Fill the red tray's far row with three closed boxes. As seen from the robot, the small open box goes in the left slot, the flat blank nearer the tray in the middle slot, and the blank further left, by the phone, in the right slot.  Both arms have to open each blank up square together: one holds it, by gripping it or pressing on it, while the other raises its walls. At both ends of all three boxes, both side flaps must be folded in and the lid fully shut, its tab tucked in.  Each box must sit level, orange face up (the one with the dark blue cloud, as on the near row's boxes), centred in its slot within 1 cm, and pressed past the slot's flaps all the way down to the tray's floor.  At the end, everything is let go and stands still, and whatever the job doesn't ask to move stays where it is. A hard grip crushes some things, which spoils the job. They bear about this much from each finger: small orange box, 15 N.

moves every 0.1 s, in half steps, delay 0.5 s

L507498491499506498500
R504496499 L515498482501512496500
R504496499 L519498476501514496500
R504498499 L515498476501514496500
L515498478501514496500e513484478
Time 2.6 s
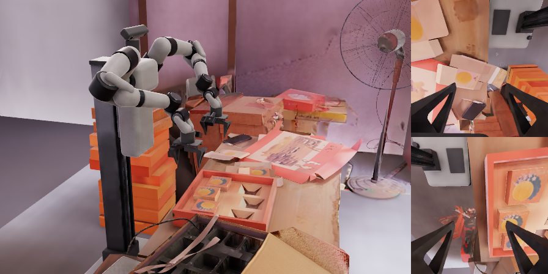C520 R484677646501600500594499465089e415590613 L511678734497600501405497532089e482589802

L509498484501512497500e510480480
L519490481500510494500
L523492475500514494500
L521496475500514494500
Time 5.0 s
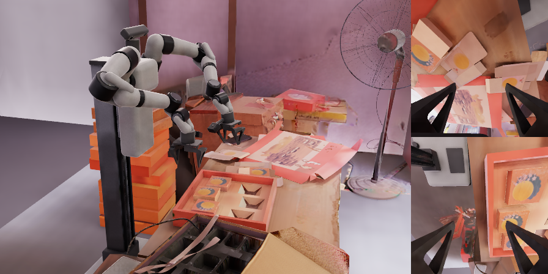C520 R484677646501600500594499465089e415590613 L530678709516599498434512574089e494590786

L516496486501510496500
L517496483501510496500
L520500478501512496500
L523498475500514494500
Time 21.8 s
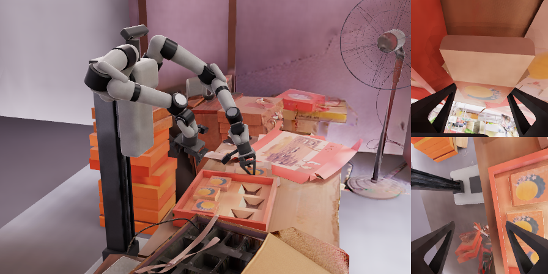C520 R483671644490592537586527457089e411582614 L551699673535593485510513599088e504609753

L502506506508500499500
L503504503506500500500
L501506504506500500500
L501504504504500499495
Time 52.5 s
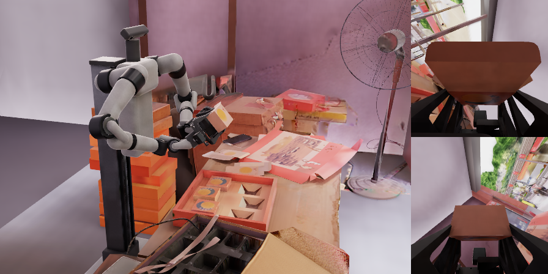C520 R513638670578441519562577485079e411627617 L516637677552447433439422514086e475644789

L513498529
L515500531
L514500527
L511500526502500499495
L510500528502500499495
L513498531
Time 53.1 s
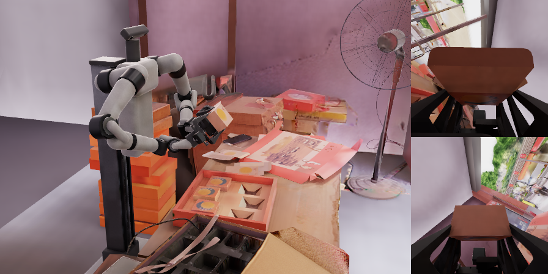C520 R513638670578441520562577485079e411627617 L516636679552447433439422514085e475643791

L513498531
L511500526
L502506525500500500509
L494512525500500500509e501476515
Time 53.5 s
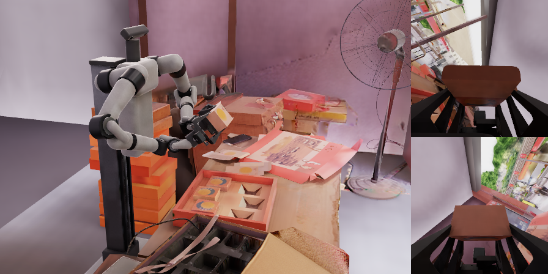C520 R513638670578441520562577485079e411627617 L518636684552447432439422514082e474639796

L492518526500500500506e500476513
L492516526
L498514529
L497512522
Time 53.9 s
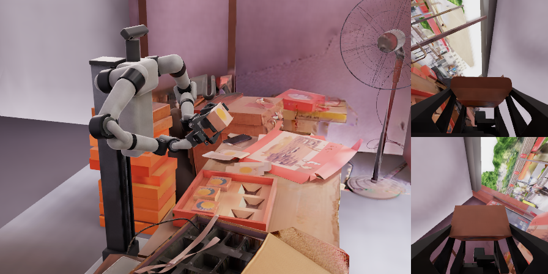C520 R513637670578441520562577485079e411627617 L519636690551447433438423514083e474635800

R508500497493498498500e511484496 L502516518502506495500
R514500493483496495500e516478492 L509520518504512488500
R519494489476494494500 L512528521510514486500
R515492495483494493500 L508520516507510491500e510474505
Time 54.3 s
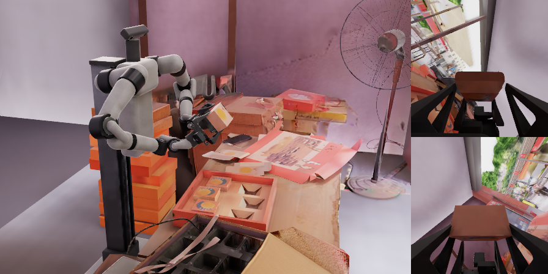C520 R513637670578441520562577485079e411627617 L517638693550446432438423515088e473631802

R515492495485496493500 L517514511507510489500
R514500493483494493500 L523512505505512485500
R518496491480492492500 L530514506507512485500
R517494494483494493500 L527508505505510485500
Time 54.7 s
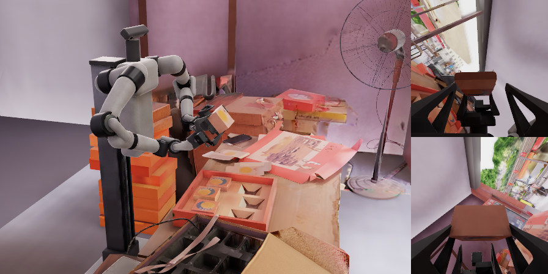C520 R515639669578442524562576481079e413625616 L517641697544445428435426517088e473628804

R515492495483494493500 L527506503505512485500
R516496496482492492500 L530508500505512485500
R518494491480492490500 L532506499507512483500
R516492496482492492500 L525504499505510483500
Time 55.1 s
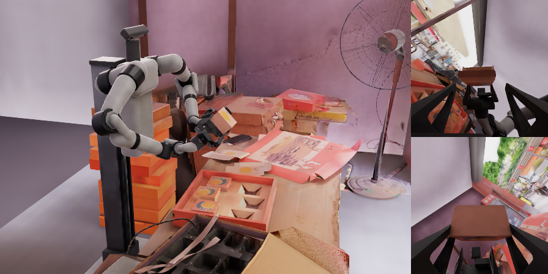C520 R518639667575443534565571474079e415622615 L519646699533446422431430519088e475625805

R516492496485492493500 L525504498507510483500
R515494495484492491500 L526506497507512483500
R517494494481492490500 L531502497506512481500
R515494495483492493500 L526500497505510483500
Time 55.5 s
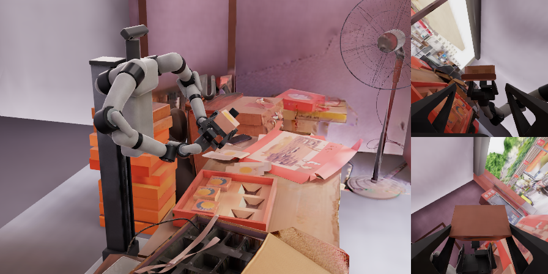C520 R521639665572445543569565468079e417620615 L524649699521448417426436522088e477625803

R516492496485490493500 L523502494507510483500
R517494494482490492500 L525504493507510483500
R519496493481490490500 L531502493506510481500
R514494497484492491500 L527498492507510483500
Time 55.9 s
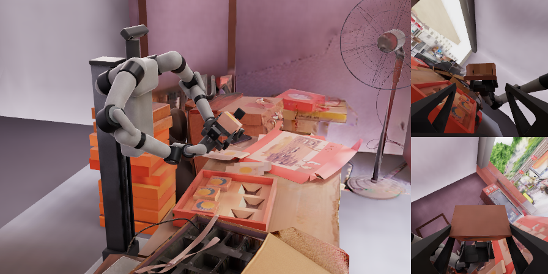C520 R524639663567448553573558464079e419619614 L529651699509450414421443524088e480626801

R514494497485492493500 L526498491507510483500
R516496496482490492500 L526500489507510483500
R520494491482490492500 L530500489507510483500
R515492495485490493500 L524498489505510483500
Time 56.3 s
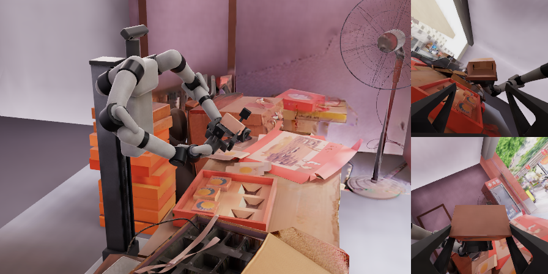C520 R527639662562452562577551462079e422618614 L533654698498455411417451527088e483627797

R515494495484490491500 L521492482507510483500
R517496494482490492500 L515492476508510480500
R519496493482490492500 L516488473505510479500
R514494497487490492500 L515488482503508486500
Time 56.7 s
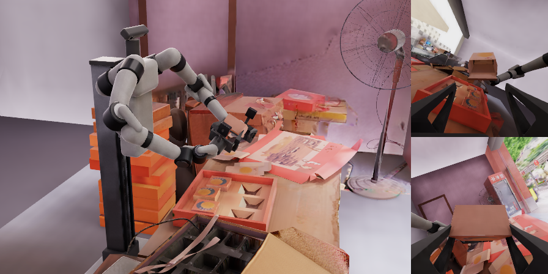C520 R530640660556457570581543461079e425617615 L538655696486461409414458531088e487628792

R508494499494494496500 L507488483502504493500
R503496503 L500488481
R501498504 L498490482
L500490481
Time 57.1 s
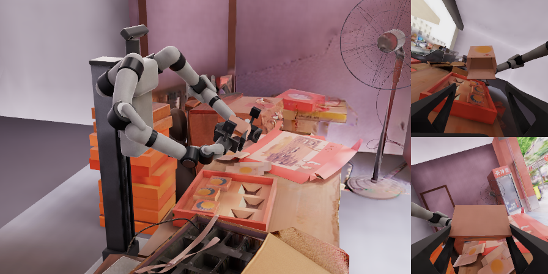C520 R533640658550463578586534461079e428616615 L541656692475468408412467535088e490629787

L498492482
L498492484
L502494489
L502494489
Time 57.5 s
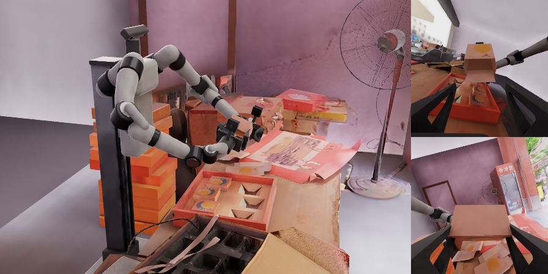C520 R534639658547465581587531463079e431616616 L542654689471470409412471537088e492629784

L500496489
L500496487
L500494489
L500494489
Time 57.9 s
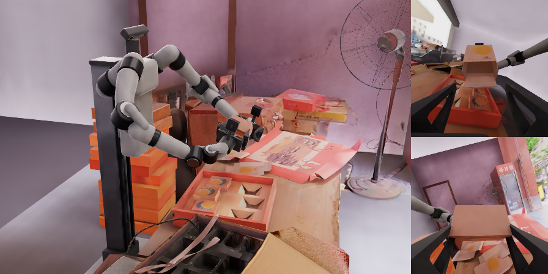C520 R534639658547465581588531463079e431616616 L541653686471470409412471537088e492629783

L500494489
L500496489
L500496489
L500496489
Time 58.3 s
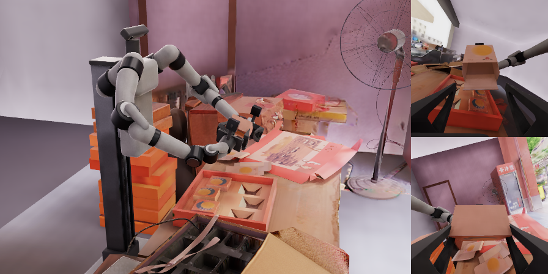C520 R534639658546465582588530463079e431616616 L540653684471470409412472537088e493629783

L500496489
L500496489
L500494489
L501496491
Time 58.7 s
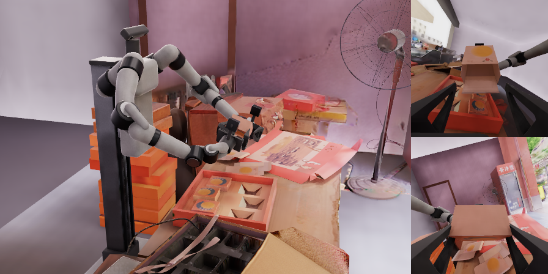C520 R535639658546465582588530463079e431616616 L540652682471470409412472537088e493629782

L502498495
hold
hold
L504500501
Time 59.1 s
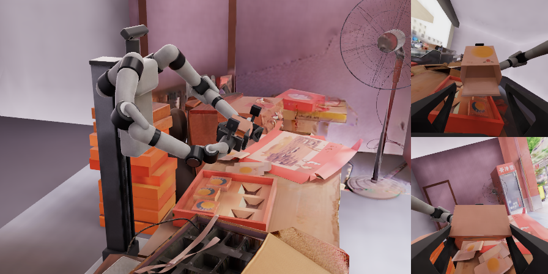C520 R535639658546465582588530463079e431616616 L539651680471470409412472537088e493629782

hold
hold
hold
hold
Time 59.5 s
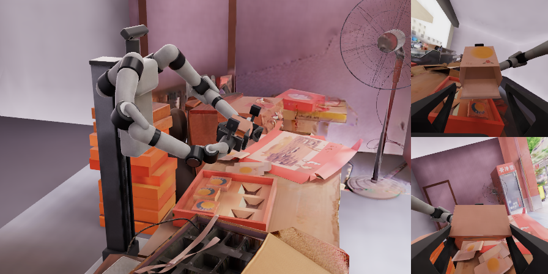C520 R535639658546465582588530463079e431616616 L539651679471470409412472537088e493629781

L497500497501500504500
L494502494500498506500
L492494484
L494488479
L496490484
L495488481
L496490476
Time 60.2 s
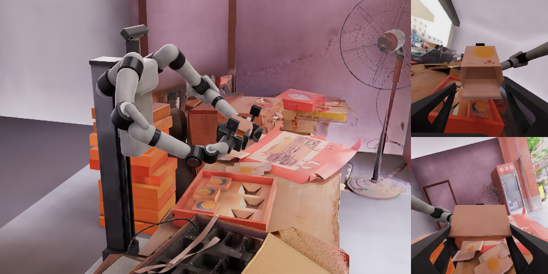C520 R535639658546465582588530463079e431616616 L539651679472471409412471537088e493629781

L494490479
L496494489498502501495
L499498496500500500495
L499498498500500500493
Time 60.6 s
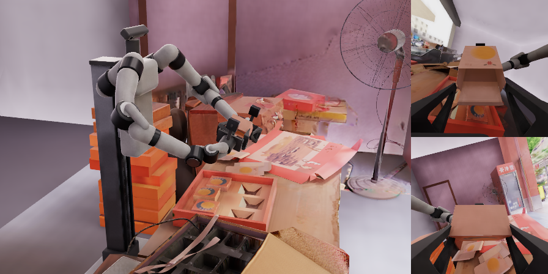C520 R535639658546465582588530463079e431616616 L538650675473471408412469536088e493629781

L500498500500500500493
L498498501499500498493
L498498501499500498493
L500498500500500500493
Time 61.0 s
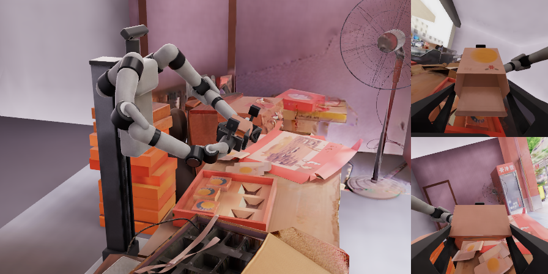C520 R535639658546465582588530463079e431616616 L537649672473470408412469536086e494629779

L500500500500500500493
L500498500500500500493
L500498500500500500493
L500498500500500500493
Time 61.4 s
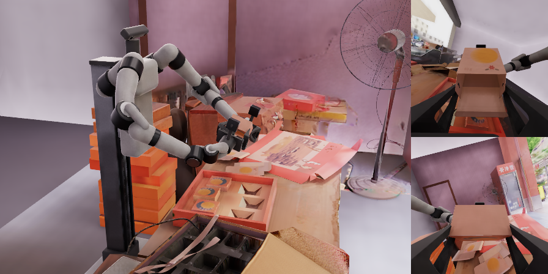C520 R534639658546465582588530463079e431616616 L537649672473470408412469536076e494629779

L501500502500500500493
L501500502500500500493
L500500500500500500493
L500500500498500501493
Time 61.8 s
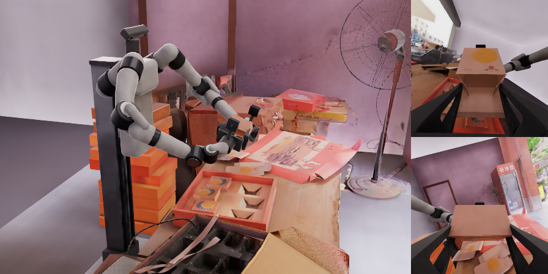C520 R534639658546465582588530463079e431616616 L537649672473470408412469536065e494629779

L500500500498500501495
hold
hold
hold
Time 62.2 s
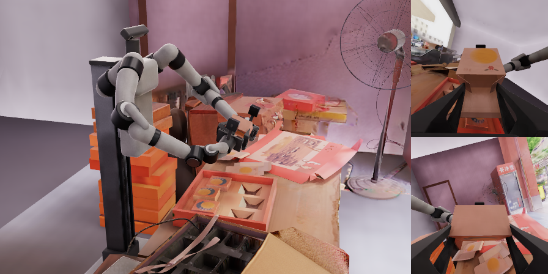C520 R534639658546465582588530463079e431616616 L537649672473470408412469536054e494629779

hold
L501496491
L498492482
L497488480
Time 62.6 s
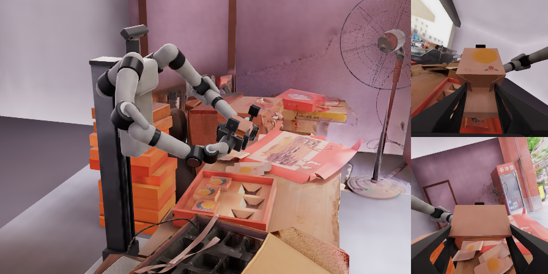C520 R534639658546465582588530463079e431616616 L537649672473470408412469536049e494629779

L498488484
L498494488
L496496489
L501498502
L503502514
L506504523
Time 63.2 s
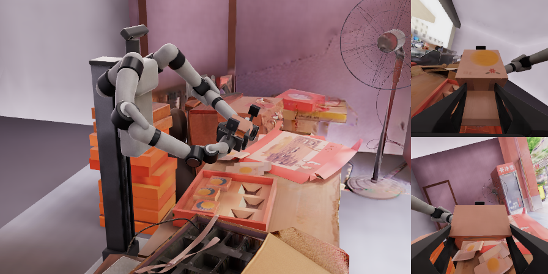C520 R535639658546465582588530463079e431616616 L537648670473469409412469536049e494630778

L508508529
L511504530
L512506532
L509512531
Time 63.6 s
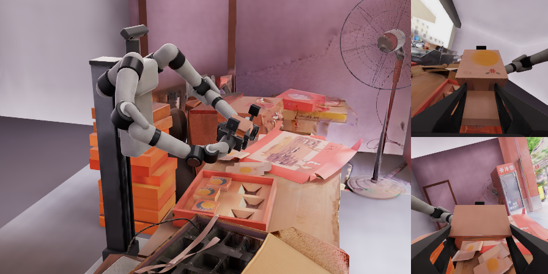C520 R535639657546465582588530463079e431616616 L537648670474470408412469536049e494629778

L509516531
L508514529
L509512531
L511512530
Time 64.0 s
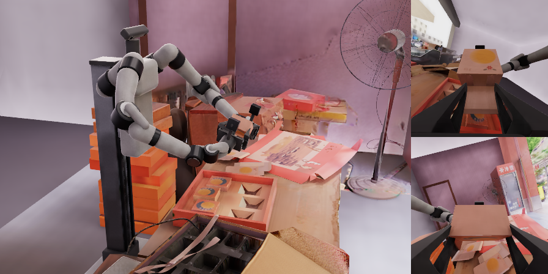C520 R535639657546465582588530463079e431616616 L538648674472470409412469537049e494628780

L511514530
L507512525
L498516513
L494522502
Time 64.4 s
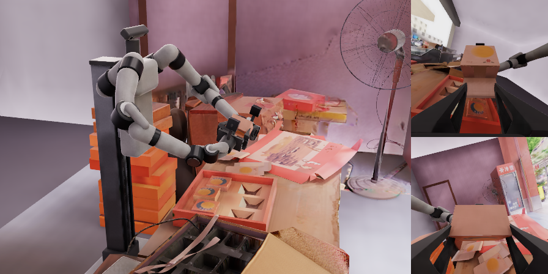C520 R535639657546465582588530463079e431616616 L539651679472470409412469537049e493628782

L489528498
L485528495
L488520496
L486516490
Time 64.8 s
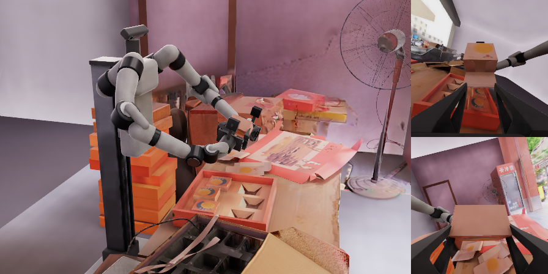C520 R535639657546465582588530463079e431616616 L540654684473470408412469536049e492629783

L484516485
L482520479
L482524479
L484524478
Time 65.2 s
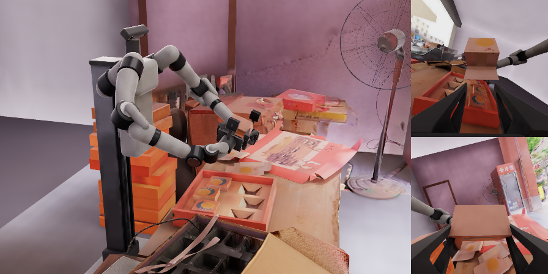C520 R535639657546465582588530463079e431616616 L539659684474470408412468535049e492632782

L487518481
L491504480
L496490478
L498482477
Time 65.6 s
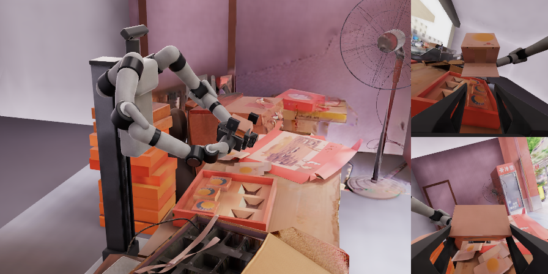C520 R535639658546465582588530463079e431616616 L537661681472469409412470537049e491634780

L498484482
L502482489
L505478492
L506470494
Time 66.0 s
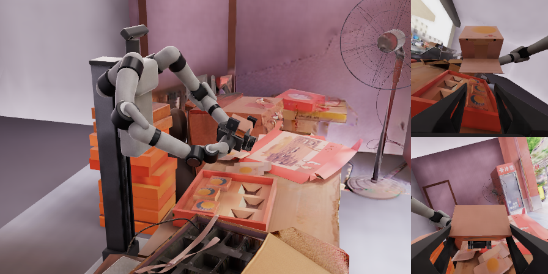C520 R535639658546465582588530463079e431616616 L535663678473469409412469536049e491635779

L511472496
L511476500
L511474502e501494508
L511474502e501494508
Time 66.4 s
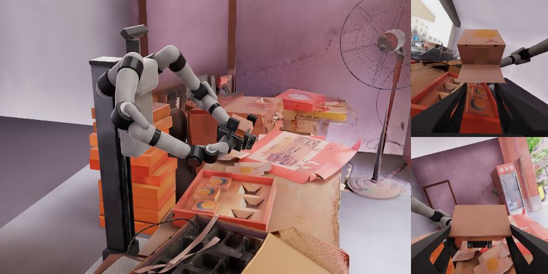C520 R535639658546465582588530463079e431616616 L534659675473469409412469537049e492634778

L513480502
L508490499
L506492498
L506490500
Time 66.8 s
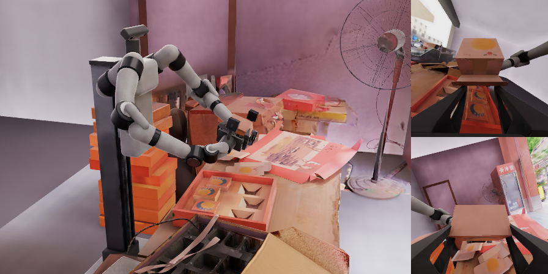C520 R535639658546465582588530463079e431616616 L535654674472469409412469537049e493632779

L511494513
L516494522
L518492527
L513490525
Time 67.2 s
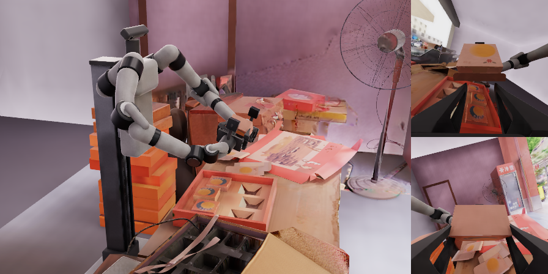C520 R535639658546465582588530463079e431616616 L537651674472470409412469537049e493631780

L514484521
L516478520
L518474519
L516472520
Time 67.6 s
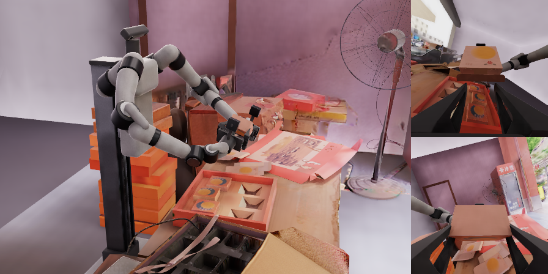C520 R535639658546465582588530463079e431616616 L538650677473470408412469536049e493630781

L509482512
L504480501
L503474490
L503466486
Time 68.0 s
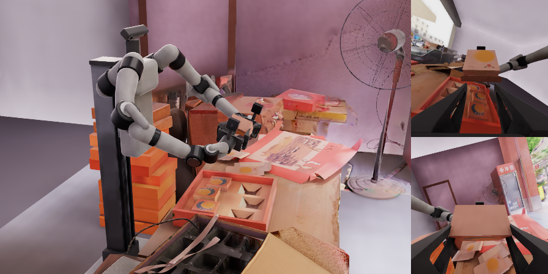C520 R535639658546465582588530463079e431616616 L541648681473470408412468536049e493628783

L505476490
L501486485
L499492479
L494488472
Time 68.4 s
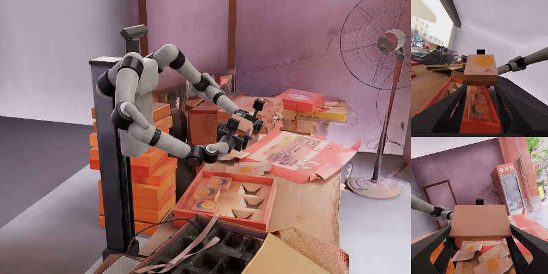C520 R535639658546465582588530463079e431616616 L543645682473470408412469536049e493626784

L494490477
L492506484
L489518487
L486524484
